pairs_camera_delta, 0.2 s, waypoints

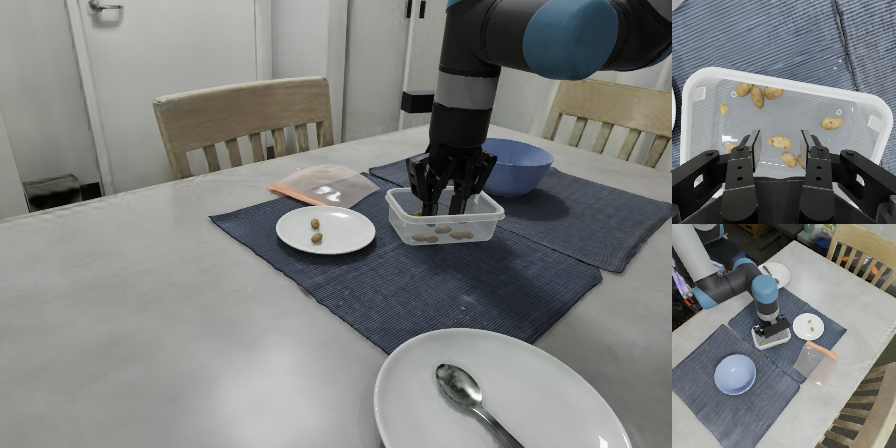R 155 -18 661, -5 88 46, 93 -13 36, 36. Camera 319, 5 -88 -46

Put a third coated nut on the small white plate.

position x=+0 y=+10 z=+3 rotation rx=-0.3 ry=-0.1 rz=-0.2 grip=+1
